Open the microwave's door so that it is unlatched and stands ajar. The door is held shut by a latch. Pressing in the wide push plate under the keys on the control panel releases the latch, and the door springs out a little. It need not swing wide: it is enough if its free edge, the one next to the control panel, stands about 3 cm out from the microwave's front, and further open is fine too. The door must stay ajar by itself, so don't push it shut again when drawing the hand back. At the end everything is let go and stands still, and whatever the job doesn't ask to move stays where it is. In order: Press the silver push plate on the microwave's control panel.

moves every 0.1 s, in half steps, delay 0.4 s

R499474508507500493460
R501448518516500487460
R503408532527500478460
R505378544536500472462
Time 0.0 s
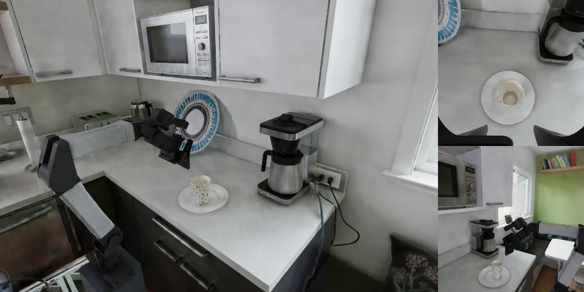C522 R460609466548566558577500436074

R508362551541500467483
R510362553543502467500
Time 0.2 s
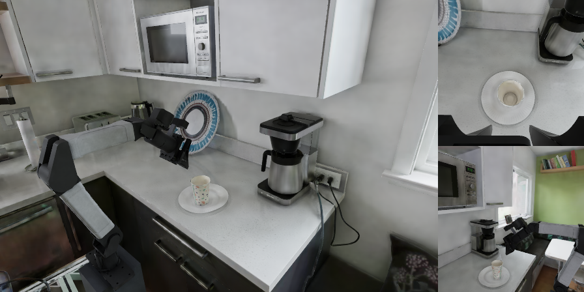C522 R460608466548566558577500436049

R513368555541504467500
R515370556542504469500
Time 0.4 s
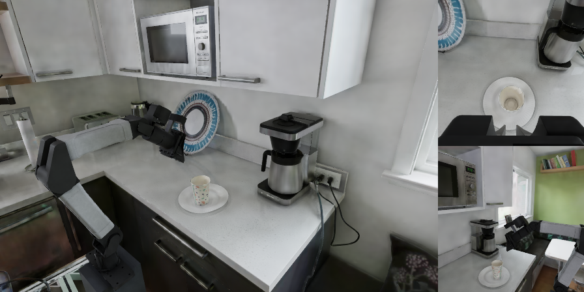C522 R460602468551559563578500437009

R521368557542504469500
R526370563542504469500
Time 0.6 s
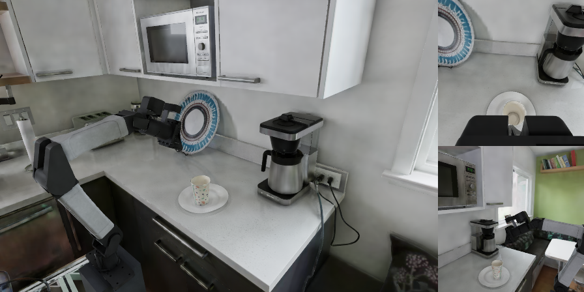C522 R461591472555547569578500438000

R529376568540504469500
R528380573538502470500
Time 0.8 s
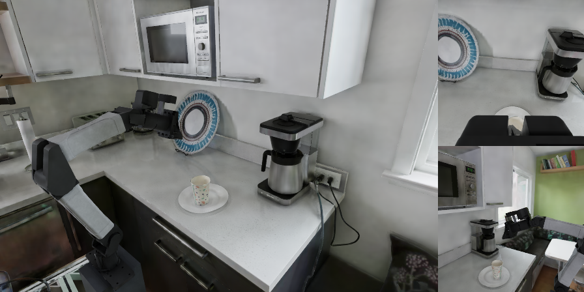C522 R461581477558535574578500438000

R530378574537502468500
R532372574539502466500
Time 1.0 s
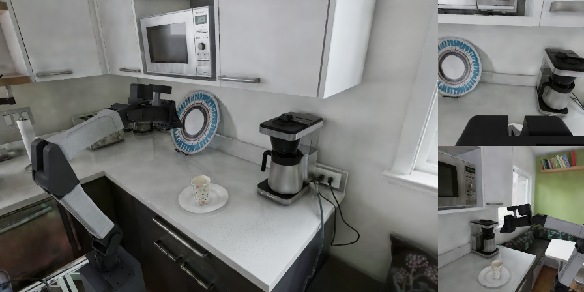C522 R462569480561521577578500438000

R532370574539502466500
R532370576539502466500
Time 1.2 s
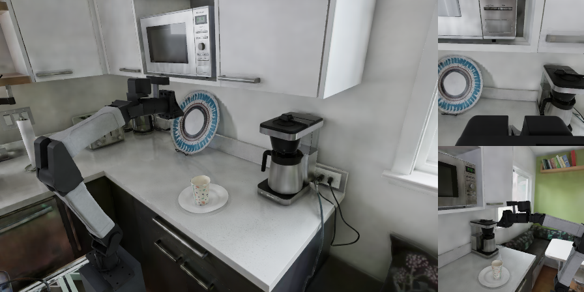C522 R464560486562508578578501438000

R530376574537502466500
R530386572536502468500
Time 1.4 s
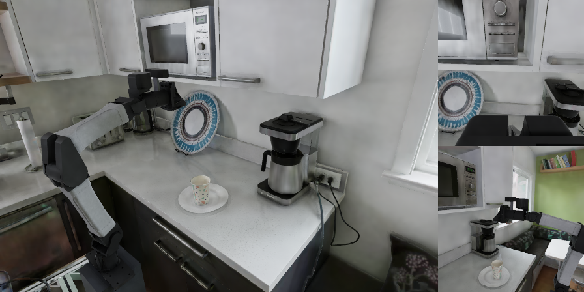C522 R466550491562496578578501438000

R523412559528502473500
R520436550521502480500
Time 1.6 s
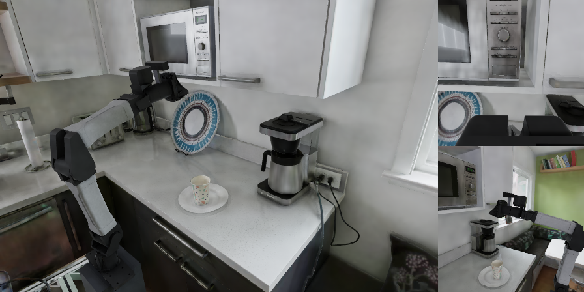C522 R468540497561482577578501438000

R511468533512502488500
R505490521505500493500
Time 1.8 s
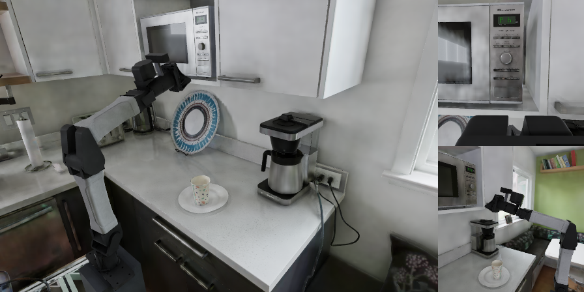C522 R471529503559469574578501438000

R504508515
R504514515
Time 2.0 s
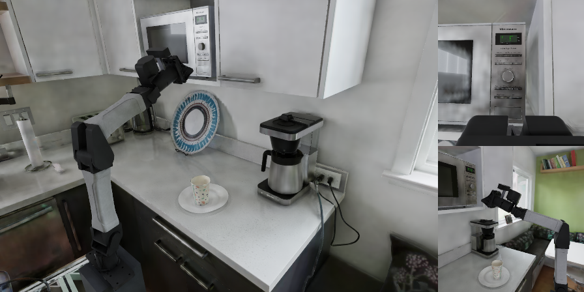C522 R473521507557459571578501438000

R507518517
R507518517
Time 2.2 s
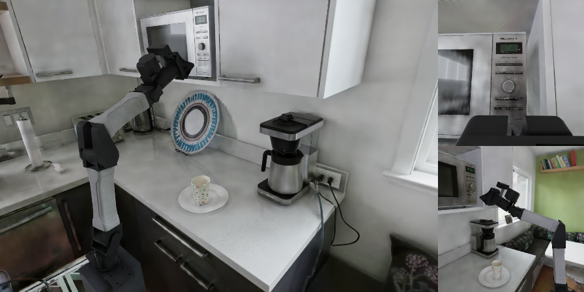C522 R473518509556454569578501438000

R507520517
R506518515
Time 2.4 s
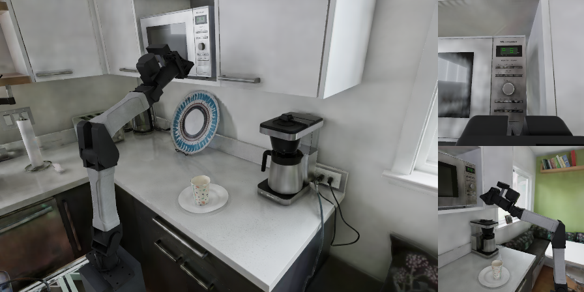C522 R473517508555453568578501438000

R504512510
R501506504
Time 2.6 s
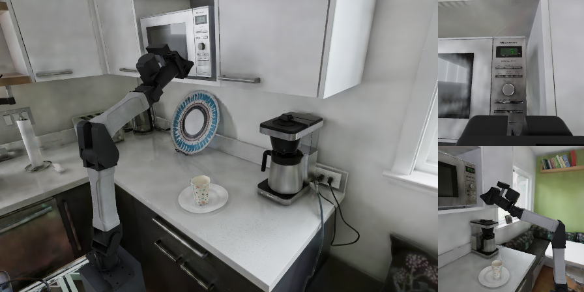C522 R473516508555452568578501438000

hold
hold
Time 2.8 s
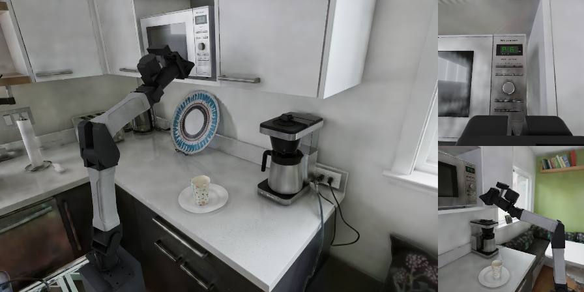C522 R474518510555453569578500437000

hold
R510492511502500500500
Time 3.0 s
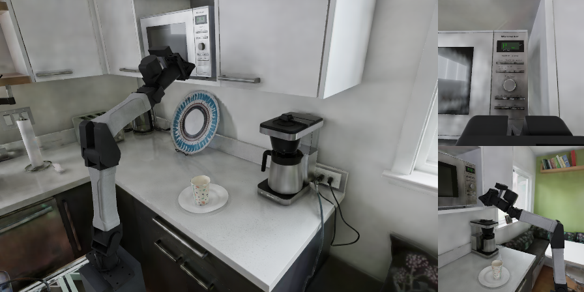C522 R474519510556454569578500437000

R520484521504500497500
R529490530
R536506533
R534528533
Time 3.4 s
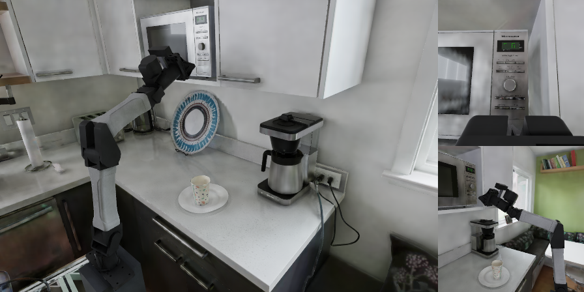C522 R474519511555454569578500437000

R535536531494500503500
R533538527493500505500
